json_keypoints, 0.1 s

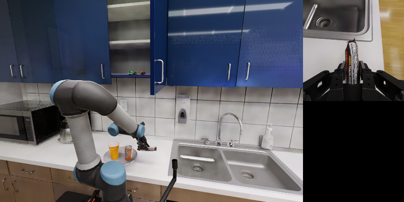R 360 -77 152, 5 -61 -79, -100 -9 0, 26. Camera -582 -308 681, 96 20 -20, 21 -98 0
{"arm": {"points": [353.6, -3.3, 246.8, 382.6, -74.8, 152.1, 336.7, -78.8, 152.2]}}

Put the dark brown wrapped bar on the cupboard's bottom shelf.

{"arm": {"points": [349.7, 7.4, 284.9, 384.9, -61.2, 190.1, 339.5, -69.3, 190.3]}}
